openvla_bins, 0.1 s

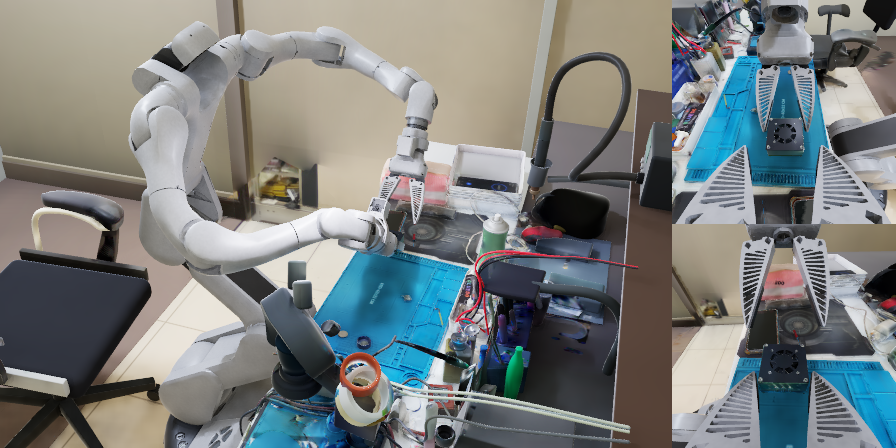R 134 55 1965, 26 13 96, 94 20 -28, 69. L 163 -21 1998, -22 97 -10, -94 -18 29, 92. Camera 1244, 0 -83 -56

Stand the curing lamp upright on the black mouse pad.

128 128 128 128 128 128 113 127 128 128 128 128 128 197
